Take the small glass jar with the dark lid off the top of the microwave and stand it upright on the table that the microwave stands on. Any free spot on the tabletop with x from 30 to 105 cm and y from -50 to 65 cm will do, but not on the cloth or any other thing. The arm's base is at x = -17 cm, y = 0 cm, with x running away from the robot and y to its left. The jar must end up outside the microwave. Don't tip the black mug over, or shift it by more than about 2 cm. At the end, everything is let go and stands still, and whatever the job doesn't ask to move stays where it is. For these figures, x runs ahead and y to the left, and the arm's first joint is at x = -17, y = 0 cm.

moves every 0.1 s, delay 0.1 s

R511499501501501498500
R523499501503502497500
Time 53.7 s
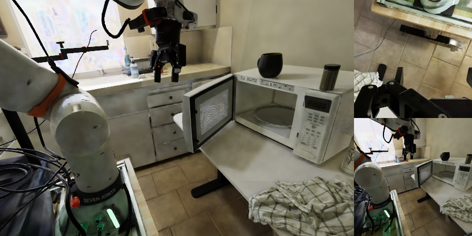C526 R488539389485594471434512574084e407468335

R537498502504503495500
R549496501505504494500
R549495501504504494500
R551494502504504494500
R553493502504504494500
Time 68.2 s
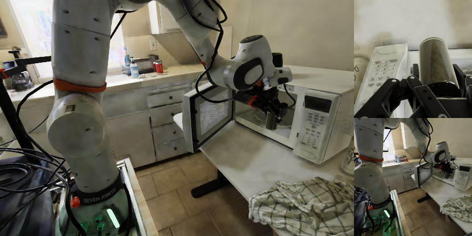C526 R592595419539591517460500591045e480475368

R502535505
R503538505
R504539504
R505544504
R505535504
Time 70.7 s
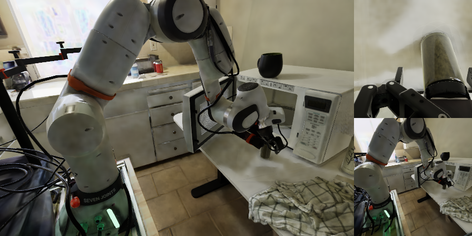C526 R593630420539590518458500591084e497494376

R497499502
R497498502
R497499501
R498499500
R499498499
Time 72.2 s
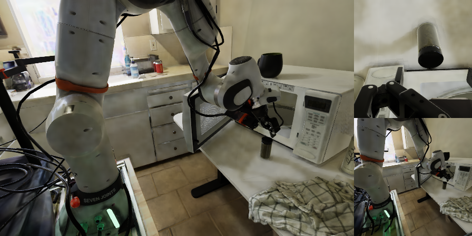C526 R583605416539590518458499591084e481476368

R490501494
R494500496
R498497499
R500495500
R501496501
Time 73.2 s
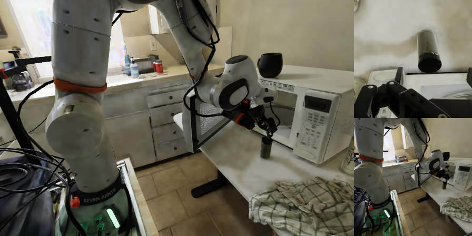C526 R580605414538591518458500591084e479474367

hold
hold
hold
hold
hold
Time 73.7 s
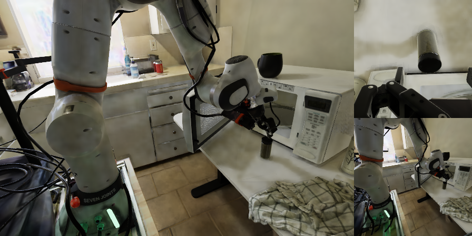C526 R580605414538590518458500591084e479474367

hold
hold
hold
hold
hold
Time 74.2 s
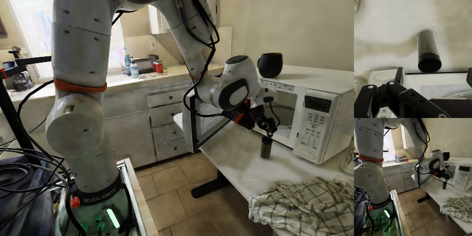C526 R580605414538590518458500591084e479474367

hold
hold
hold
hold
hold
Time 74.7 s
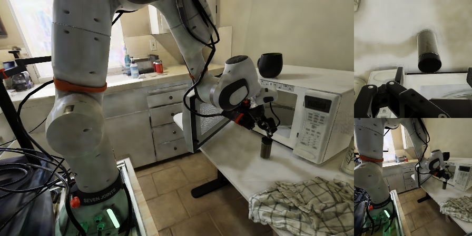C526 R580605414538590518458500591084e479474367

done
